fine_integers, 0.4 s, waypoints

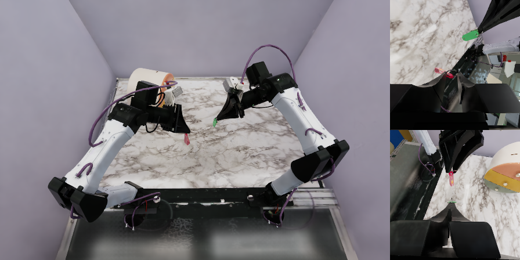R 251 -55 311, -20 92 -34, 98 21 -1, 2. L 221 78 278, 21 -80 -56, -52 -58 63, 30. Camera -113 44 852, 49 -1 -87, -1 -100 0
25135,-5500,31111,-12754,-15757,-8858,186,22080,7762,27782,21603,-4936,5474,2979

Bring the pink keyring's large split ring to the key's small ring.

23349,-1319,30296,-12654,-15522,-8854,0,22250,5107,29714,20521,-5746,5787,1540
